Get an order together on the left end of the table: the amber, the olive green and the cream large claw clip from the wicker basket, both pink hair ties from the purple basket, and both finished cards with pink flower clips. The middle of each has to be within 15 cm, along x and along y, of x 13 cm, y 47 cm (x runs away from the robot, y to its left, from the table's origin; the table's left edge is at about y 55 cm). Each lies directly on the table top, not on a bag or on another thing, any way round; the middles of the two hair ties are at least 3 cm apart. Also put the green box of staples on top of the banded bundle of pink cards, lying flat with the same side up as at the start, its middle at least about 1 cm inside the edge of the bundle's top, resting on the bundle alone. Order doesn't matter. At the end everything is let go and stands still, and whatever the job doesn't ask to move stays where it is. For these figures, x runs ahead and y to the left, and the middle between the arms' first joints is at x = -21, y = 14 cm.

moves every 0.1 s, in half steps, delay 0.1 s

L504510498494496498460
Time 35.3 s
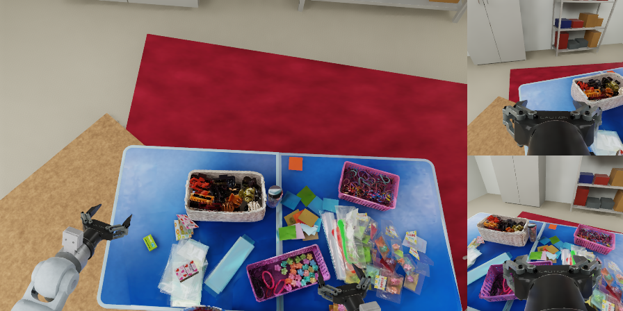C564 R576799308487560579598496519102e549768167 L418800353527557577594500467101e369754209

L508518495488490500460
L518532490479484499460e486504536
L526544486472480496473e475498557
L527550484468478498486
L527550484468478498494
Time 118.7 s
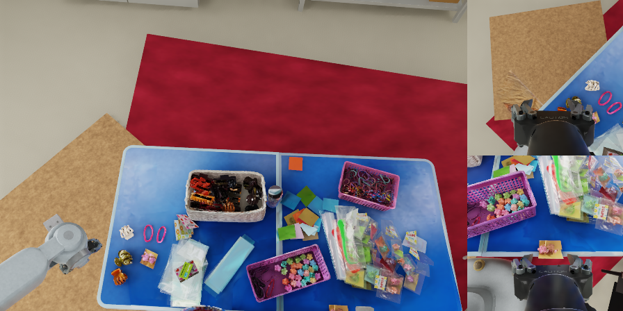C564 R590848277502595531600499496080e626702217 L392820318485599506575507566080e351709248

hold
R499510509500502500500
R498520513500504500500
R499530516
R500536514
R502532511
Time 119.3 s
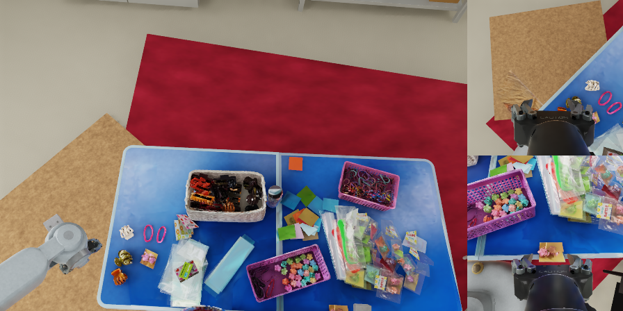C564 R590852279502595531600500494080e626706221 L392820318485599506575507566080e351709248

R503524507
R504518505
R501516506
R501510503500502500472
R501504498500502500472
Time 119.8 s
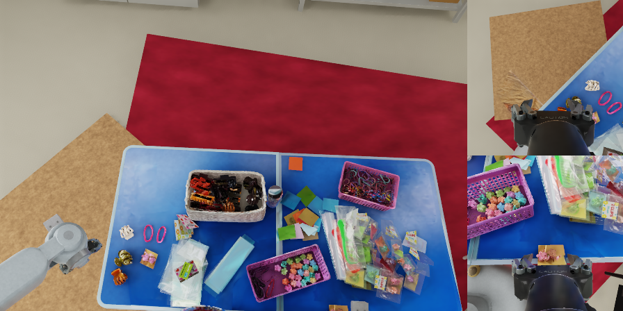C564 R590857281502595531600499494076e627711225 L392820318485599506575507566080e351709248

R499502497500500500481
R499502497500500500489
R499502497498500499489
R499502497498500499489
R501484503
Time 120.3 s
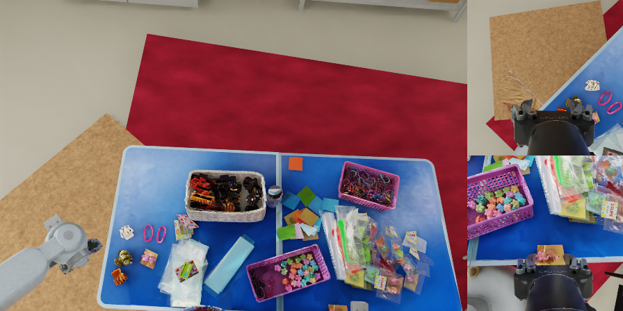C564 R590857281503595532600499493065e627710225 L392820318485599506575507566080e351709248

R500466507
R500442522
R497430527
R496444524
R492464519
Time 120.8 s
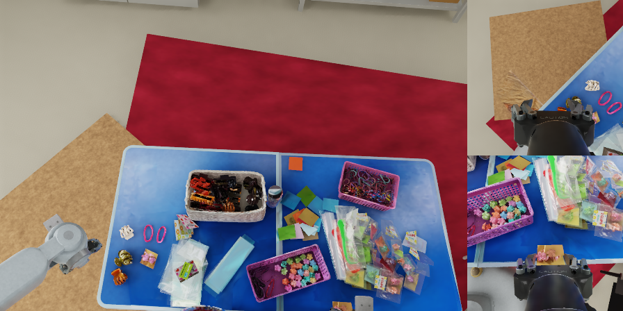C564 R591847283504595530600498493065e626704219 L392820318485599506575507566080e351709248

R493484510
R497492508
R498496503
R498496503
R498498503
R499498504
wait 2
